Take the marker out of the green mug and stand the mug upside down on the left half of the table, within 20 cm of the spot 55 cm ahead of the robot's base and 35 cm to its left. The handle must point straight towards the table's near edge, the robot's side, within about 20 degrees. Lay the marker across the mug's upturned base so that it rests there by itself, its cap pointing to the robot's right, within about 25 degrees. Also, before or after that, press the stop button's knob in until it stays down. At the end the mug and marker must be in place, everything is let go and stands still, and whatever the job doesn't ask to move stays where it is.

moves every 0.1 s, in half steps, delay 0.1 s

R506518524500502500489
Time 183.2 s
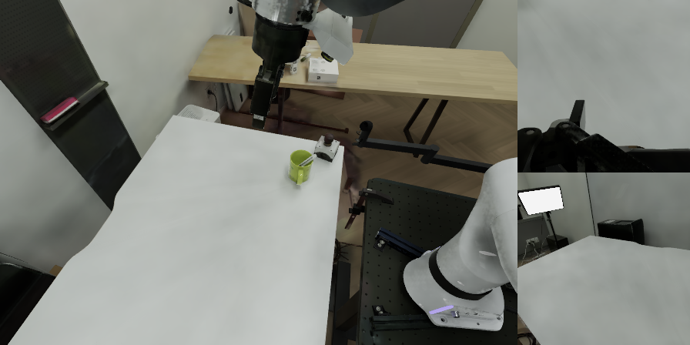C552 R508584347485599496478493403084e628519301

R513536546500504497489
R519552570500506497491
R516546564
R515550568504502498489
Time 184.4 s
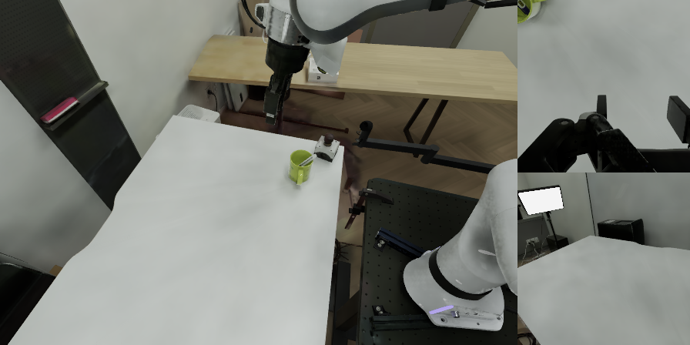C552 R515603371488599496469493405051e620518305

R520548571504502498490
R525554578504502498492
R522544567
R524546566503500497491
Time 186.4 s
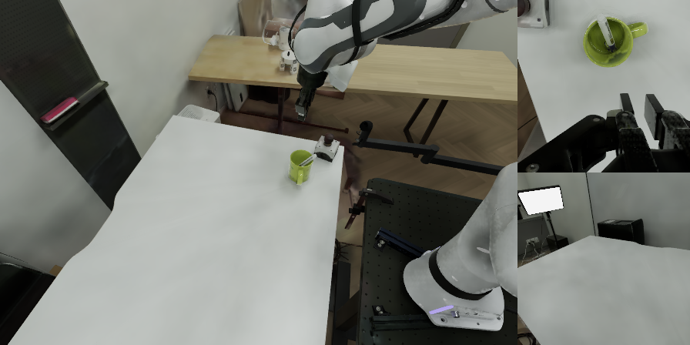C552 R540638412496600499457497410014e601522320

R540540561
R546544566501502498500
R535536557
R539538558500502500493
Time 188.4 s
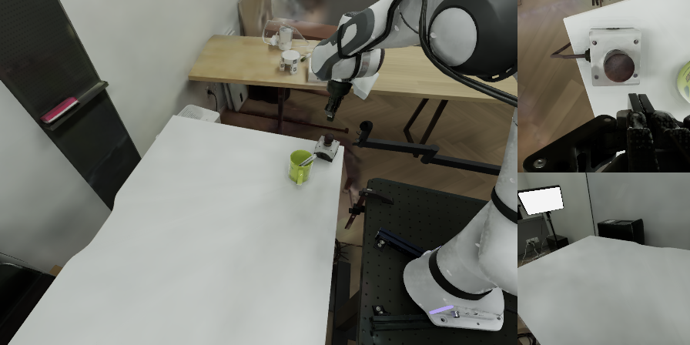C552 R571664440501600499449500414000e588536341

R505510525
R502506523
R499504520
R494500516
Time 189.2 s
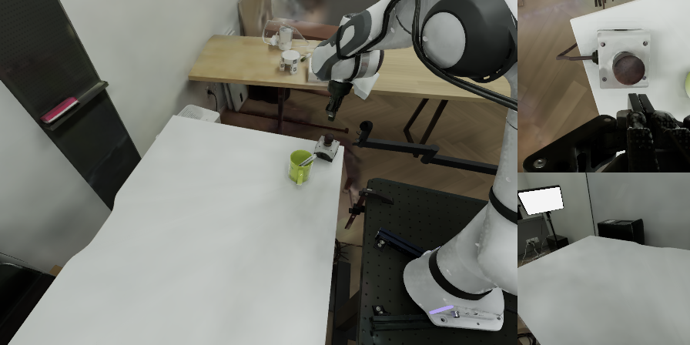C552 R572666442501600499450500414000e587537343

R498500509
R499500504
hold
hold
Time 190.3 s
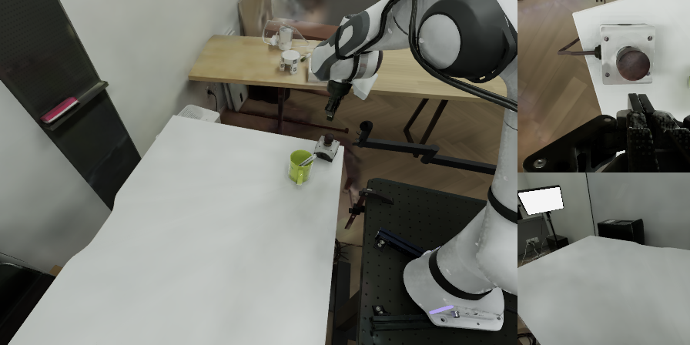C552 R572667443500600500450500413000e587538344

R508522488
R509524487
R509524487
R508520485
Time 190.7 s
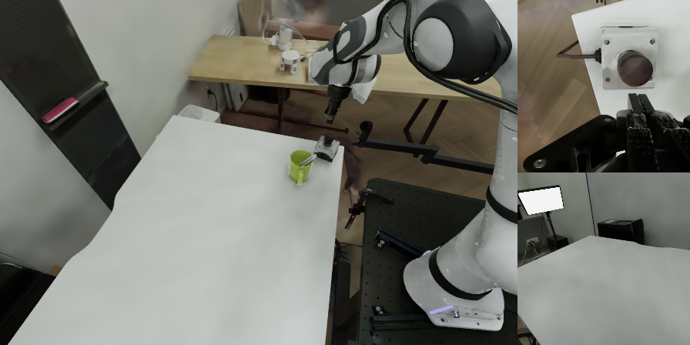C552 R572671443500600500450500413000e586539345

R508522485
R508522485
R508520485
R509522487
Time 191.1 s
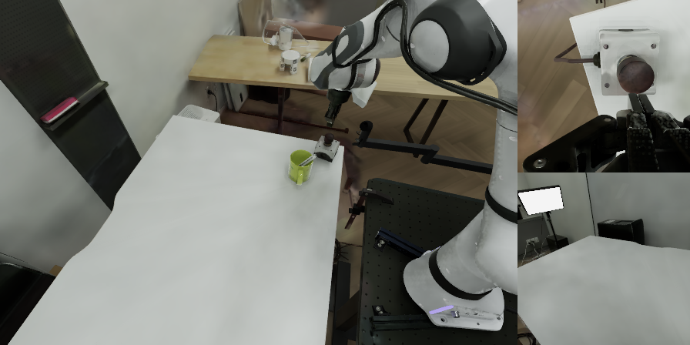C552 R573674442500600500450500413000e586540346

R509522487
R509520487
R508522485
R508524485
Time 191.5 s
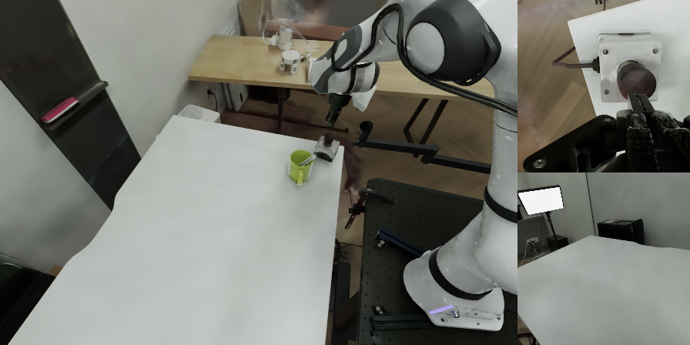C552 R574677442500600500450500413000e585541347

R506520487
R505520488
R505520488
R504518490
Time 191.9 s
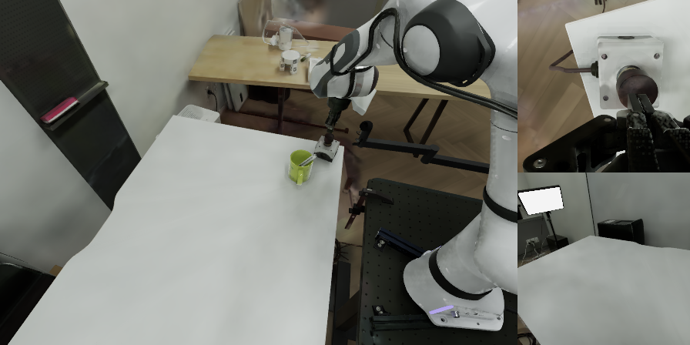C552 R574680441500600500450500413000e585543349

R505516491
R505516491
R504514493
R504514493
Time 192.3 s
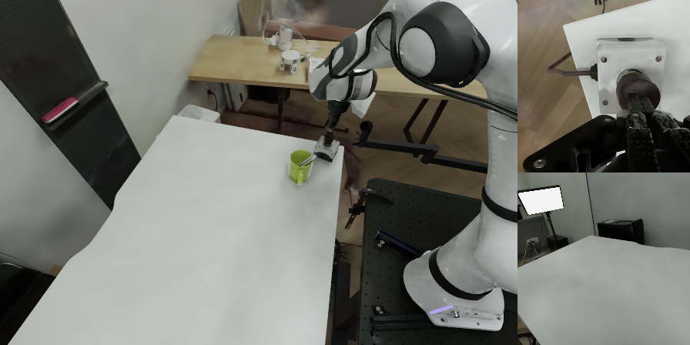C552 R574683441500600500450500413000e584544350

R502514491
R502516491
R502520491
R502524491
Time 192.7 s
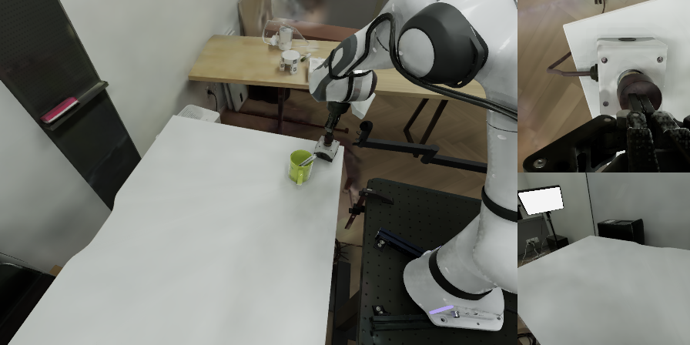C552 R574683441500600500450500413000e584544350

R504528490
R504532490
R504534490
R504538490
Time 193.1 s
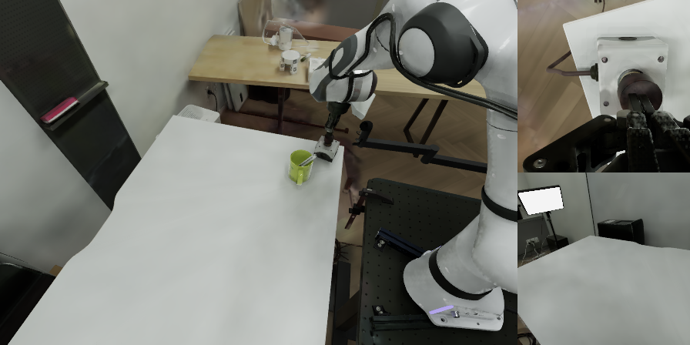C552 R574684441499600500450499413000e584544350

R504538490
R504538490
R504542490
R504548490
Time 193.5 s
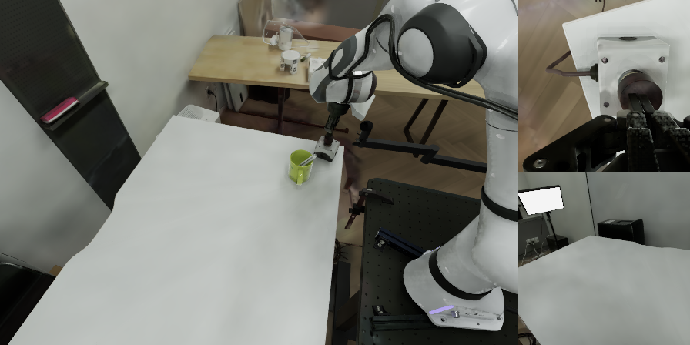C552 R574684441499600500450499413000e584545351

R500500500500500500500
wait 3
R497456497
R493410496498498499500
R468400485497490492514
R445402468493484486511
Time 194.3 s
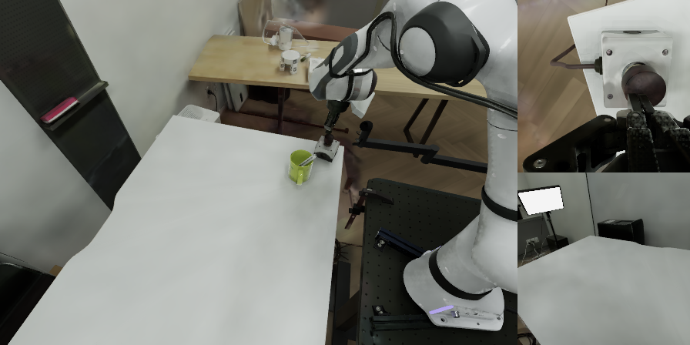C552 R573681443498600502452501413001e585544350

R427416455492480482509
R418444447490478478510
R421464447488478474511
R427476453490478472508
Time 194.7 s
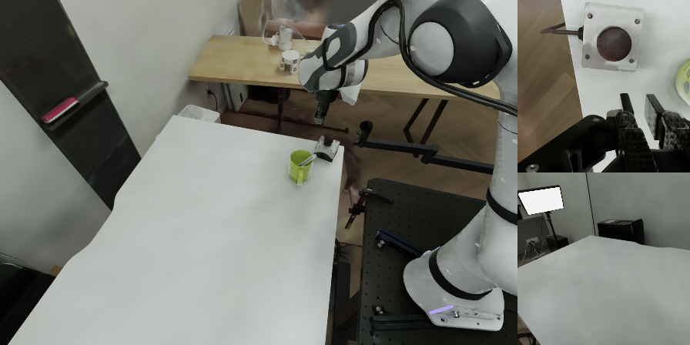C552 R561670439504600499463501407018e583540344

R436480452489476470509
R440482453492472467509
R458486463495478469507
R467486455496474468506
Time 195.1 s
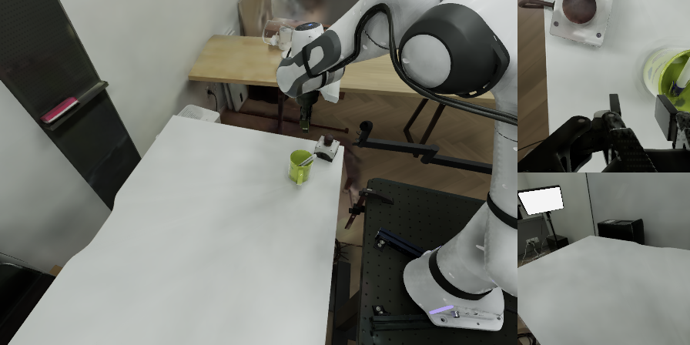C552 R548668431515599496478500402031e578540340

R478484446497472463506
R493482438499470462509
R504480437500472463500
R513478442501476469500
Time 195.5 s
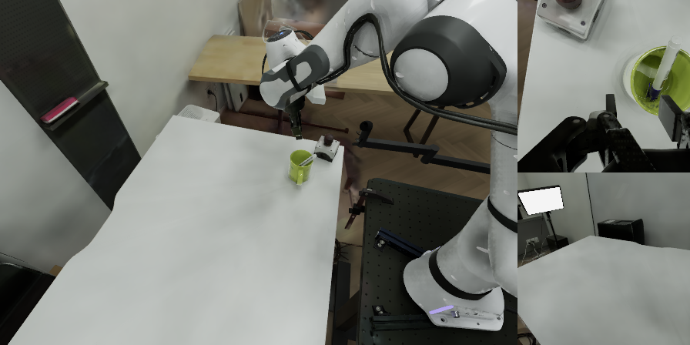C552 R541668423528596498495500400040e573541336

R524480460503486476500
R532478464503490481500
R536476468503492481500
R535472466502492483500
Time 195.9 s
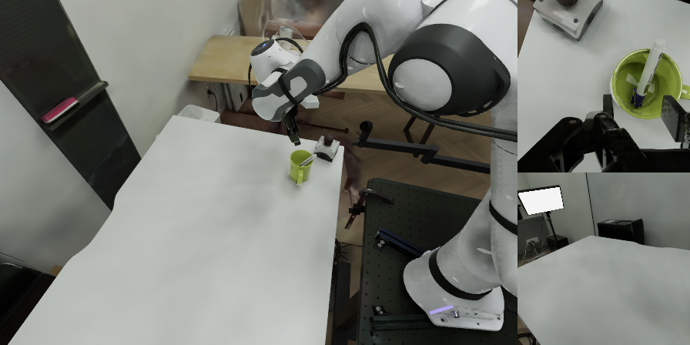C552 R540668418537593502506500400042e571541333

R530470463503494484500
R527470463503494484500
R527470463503494484500
R529470464502494486500
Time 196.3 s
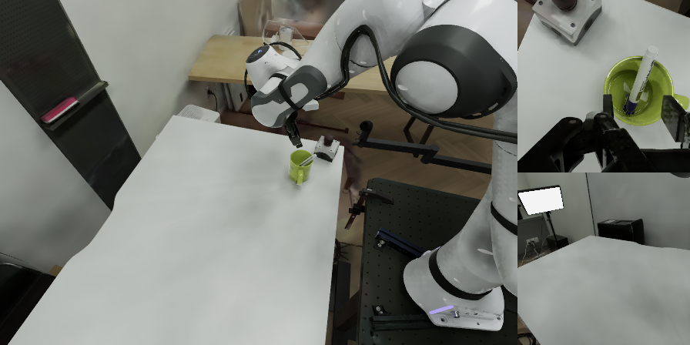C552 R541668415541591504512499401042e571540331

R529470467503496487500
R531472474504500490500
R528472480505502491500
R527472484504504493500
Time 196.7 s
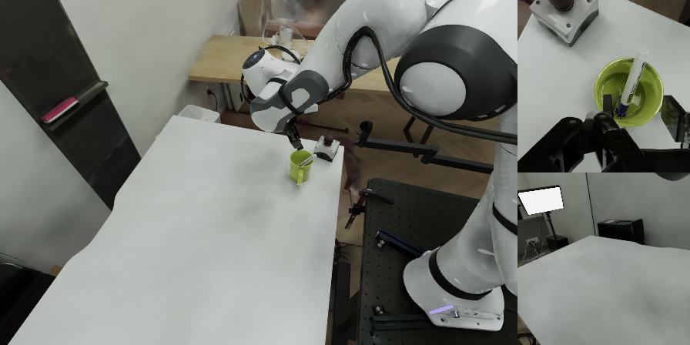C552 R541668412544590506516499401042e571540329

R527472487504504493500
R527474487504504493500
R526474485504504493500
R520476486502504494500
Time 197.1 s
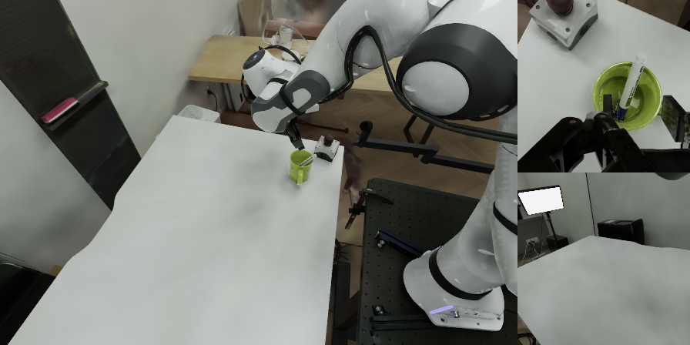C552 R542667412545589506516499401042e571539329

R512482489
R507490492
hold
hold
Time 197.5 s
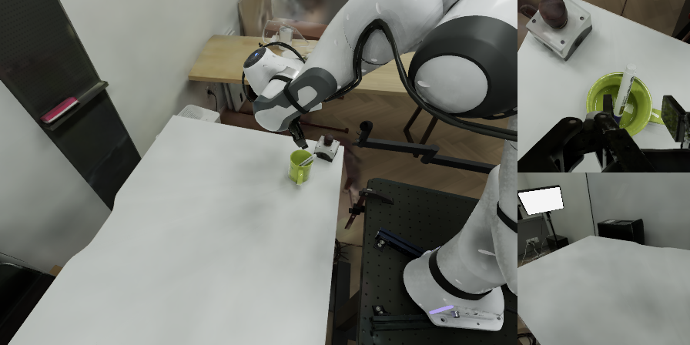C552 R544664410547588506515500401042e573537327

R499506504
R498504506
R498504506
R498504506
R498504506
R498504506
R496504505
R498504506
R498504506
R496504505
R495502506
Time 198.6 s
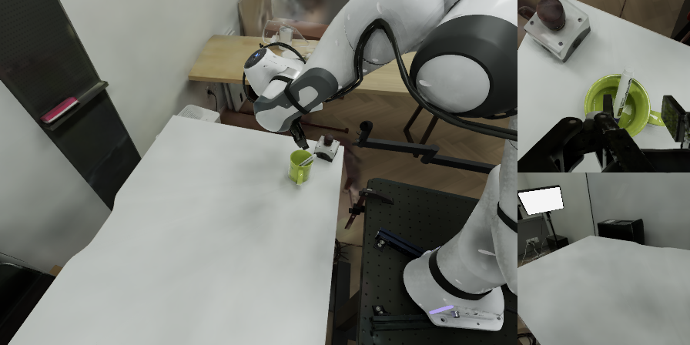C552 R545664410547588506514499401042e573537327

R496502505
R496500505
hold
hold
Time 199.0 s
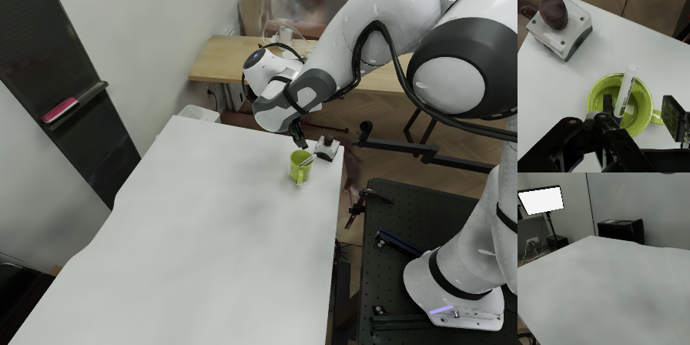C552 R544664411547588507515500401042e573537327

hold
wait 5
R510520501499516502500
R520538504499532502500
R530560505499540502500
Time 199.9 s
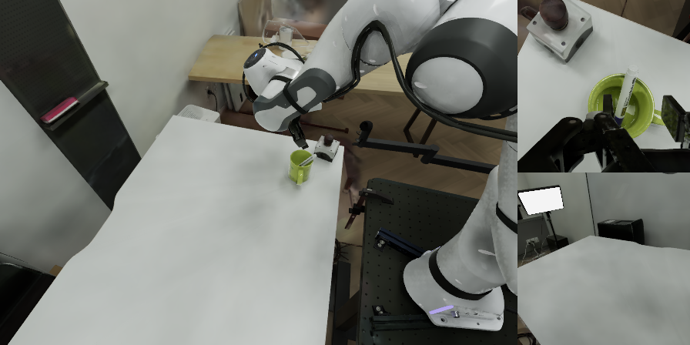C552 R545665411547588505512500401042e572538328

R534568506500538500500
R529568504501532498500
R514552502503524500500
R506544500503514503500
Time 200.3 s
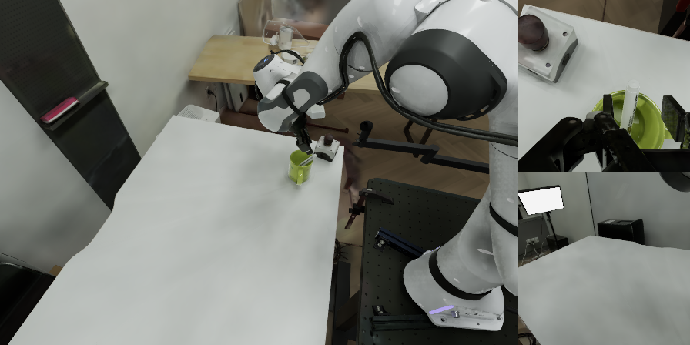C552 R551673412548588497495499400042e570542332

R501536498503508503500
R501532498502506504500
R503528497502506504500
R503528497502506504500
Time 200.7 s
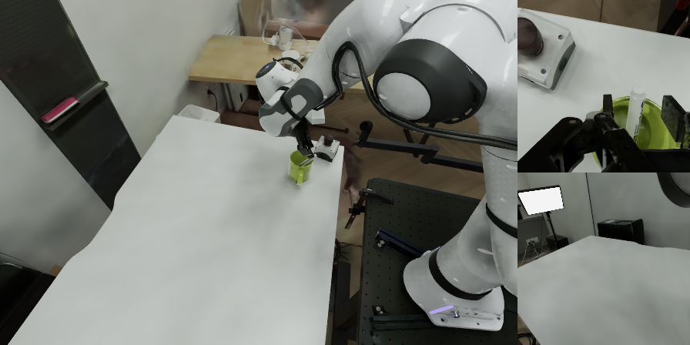C552 R553678412548587496492499400042e568545334

R502526494502504504500
R501526493502504504500
R502526491502504504500
R501522490500504506500
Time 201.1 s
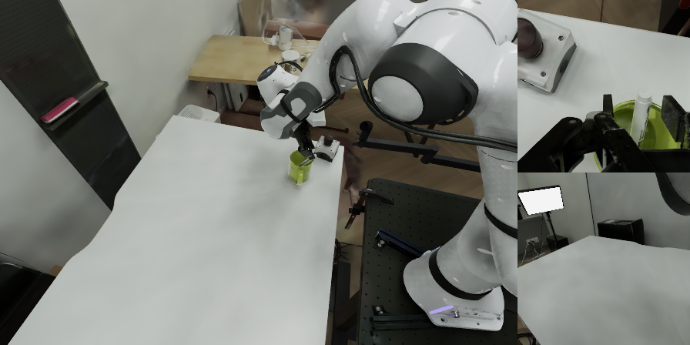C552 R554681413549587496492500400042e567546335

R499518489500504506500
R496512489500504506500
R496508489500504506500
R494508489500504506500
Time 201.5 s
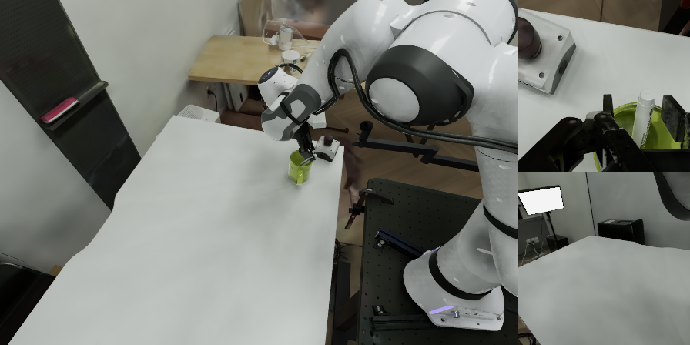C552 R555682413549587496492500400042e566547335

R495508490500504506500
R498506490
R499502492
R500500494
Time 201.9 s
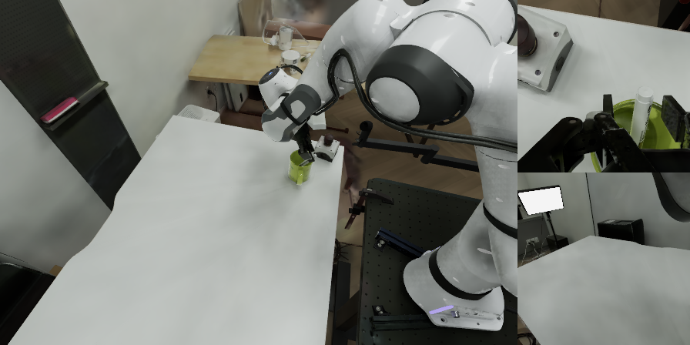C552 R555683412547588495491500400042e566547335

R498496496
R498494496
R500494497
R500494497
R501496498
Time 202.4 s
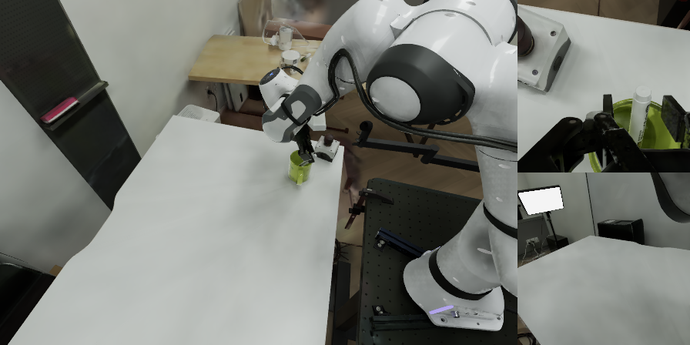C552 R554684411547588495490500401042e567546335

hold
hold
hold
hold
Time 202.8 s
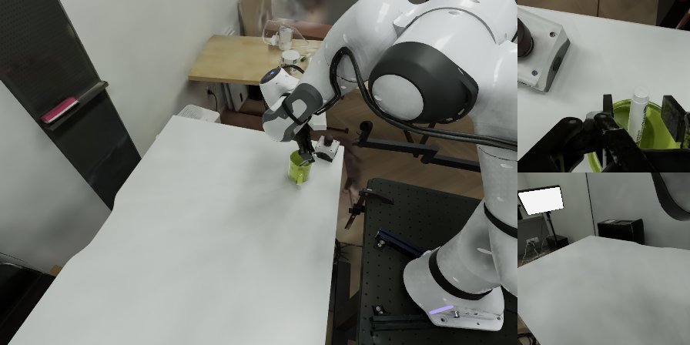C552 R554683411546589495490500401042e567546335

hold
R499500502501498498460
R499500502501498498460
R499500502501498498461
R500500503501500498471
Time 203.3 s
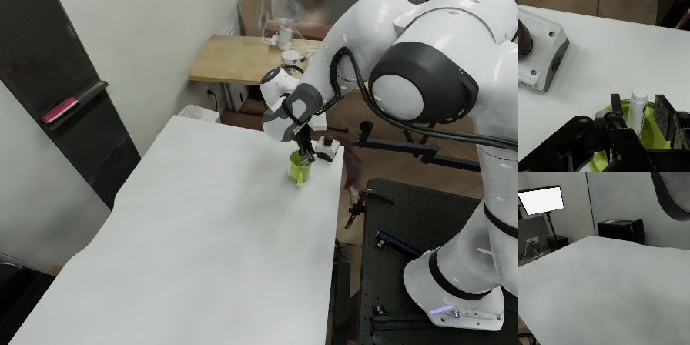C552 R554683411546589495490499401024e567546335

R500500503501500498481
R500500503501500498485
R500500503501500498485
R500500503501500498485
R500500503
R500500503
R500500503
R500500503
R502500501
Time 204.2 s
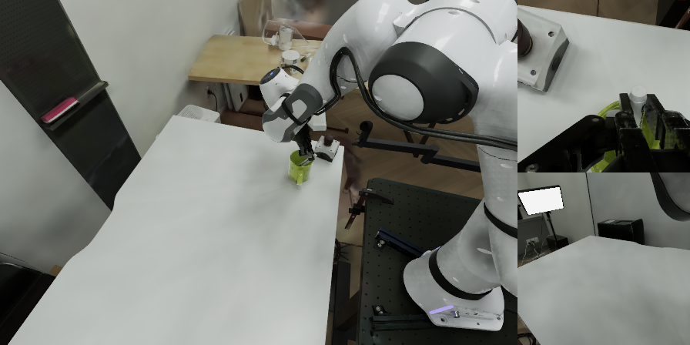C552 R554683411546588495490500401015e567546335

R502500501
R514454502
R527408500
R538364496
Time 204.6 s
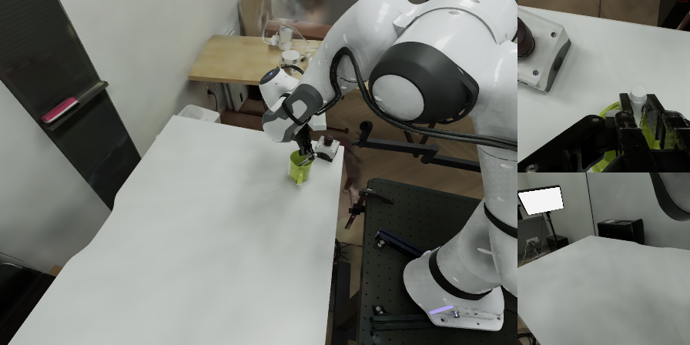C552 R555682412547588496490501400015e568545334

R546334484
R524346454498514509490
R500374431500524516490
R473432413503532518490
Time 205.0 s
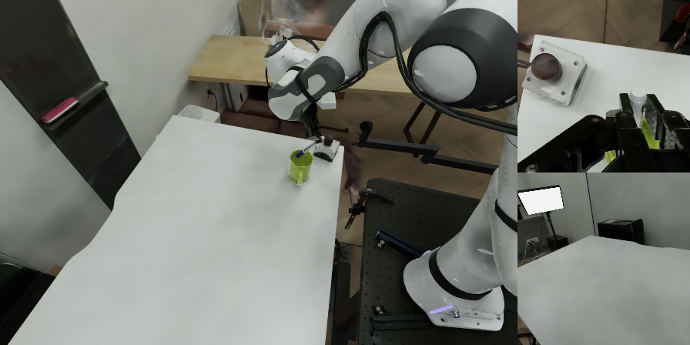C552 R558660413545589497486503401015e577535329

R454480407505538518490
R455510415502534515490
R446530421503536518490
R438536428506538521490
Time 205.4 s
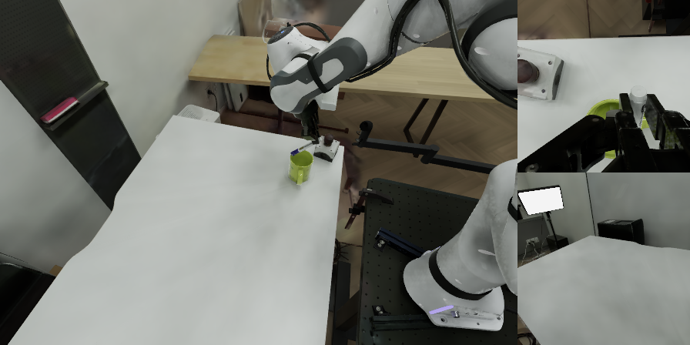C552 R551657402538592494470506405015e583530324

R445530439504534520490
R442528436506534521490
R436526434507538522490
R442522439506534521490
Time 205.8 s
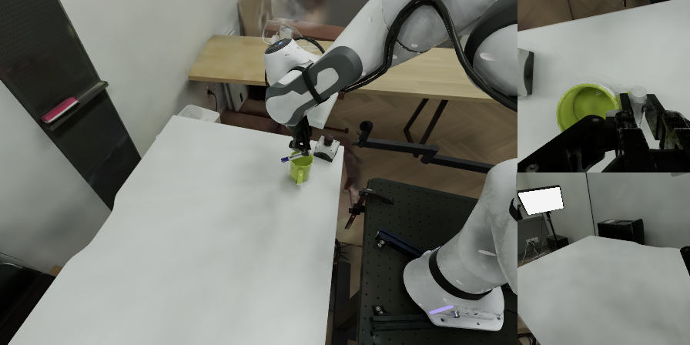C552 R544662396531595493456508411015e582529323

R440522435506534521490
R437524432507536522490
R445520439506534521490
R443522434507536519490
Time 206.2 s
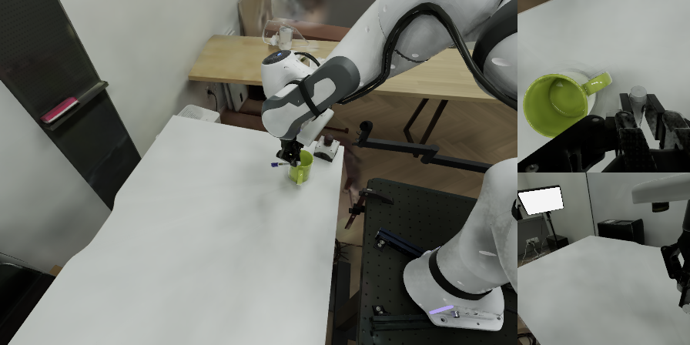C552 R534667388521598494441508420015e582529320

R439524433509538521490
R445520439508534518490
R442522436508536518490
R439524433510538516490
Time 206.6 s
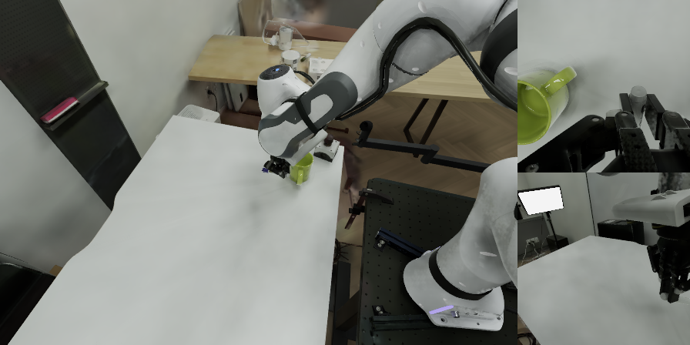C552 R526671380513599497428508431015e581529318

R445522441510534516490
R443528440511536515490
R441532440512538513490
R447532448511536512490
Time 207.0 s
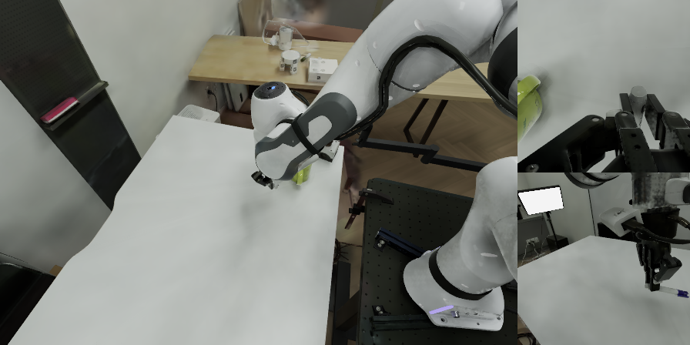C552 R516674372506600503417506445015e579529314

R444538446512536511490
R441540449513538509490
R449538455513534506490
R446540458516536506490
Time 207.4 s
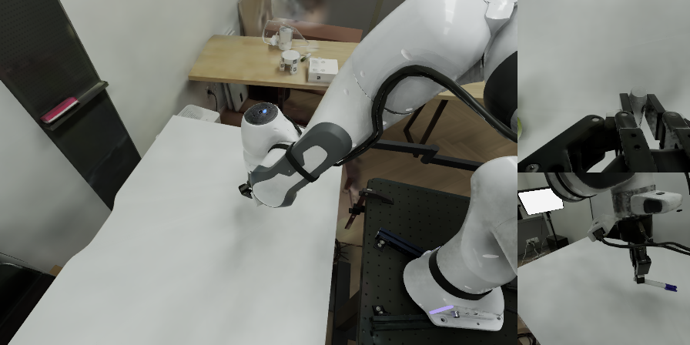C552 R507678362501600509408505460015e574531309

R442540460519538503490
R447534472519534503490
R440536472520534501490
R436538473523536501490
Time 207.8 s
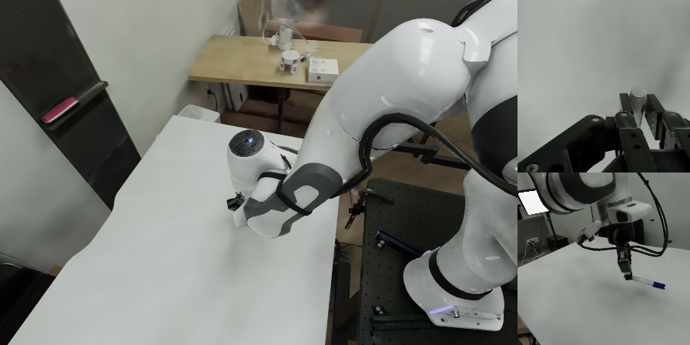C552 R500682353501599515403504477015e568535302

R442534481521532500490
R437536477523532501490
R436538473524536500490
R443532480521532500490
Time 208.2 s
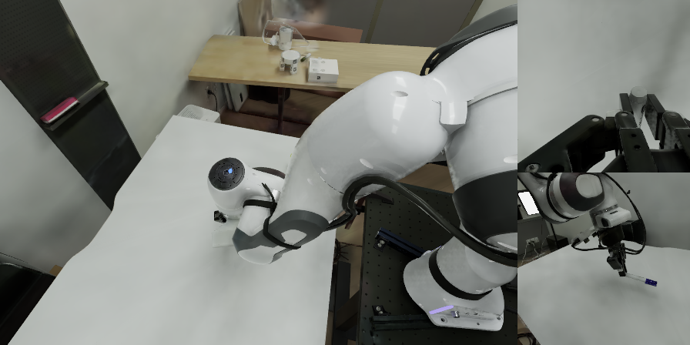C552 R491686346501597524400503494015e562541292

R441536473521534497490
R438538470521536497490
R444534475520534496490
R447544478518530497490
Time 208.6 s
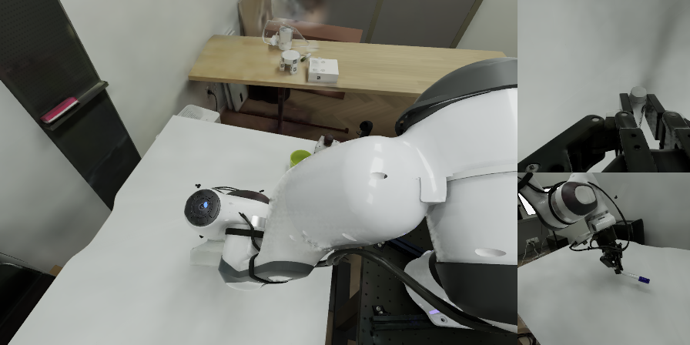C552 R483691339504595532401501511015e557549282

R456552483515526498490
R464554490511524496490
R471552493510520495490
R479546500507514495490
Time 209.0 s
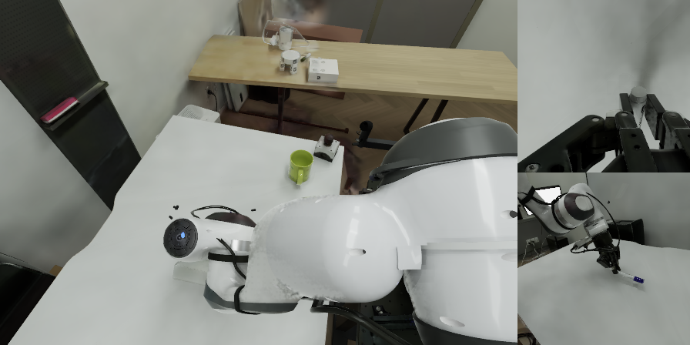C552 R477697335507592538403499522015e552559274

R487540502504510495490
R495536503501506496490
R499532502498506496490
R501530498497504495490
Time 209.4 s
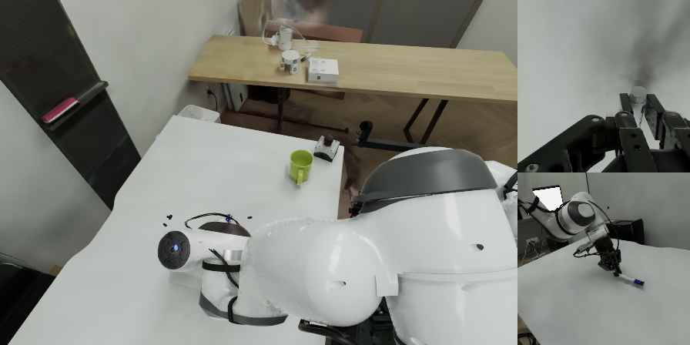C552 R475702335509591541403498525015e550565272

R500530497495504496490
R501532496495504496490
R500528497495504496490
R500524497495504496490
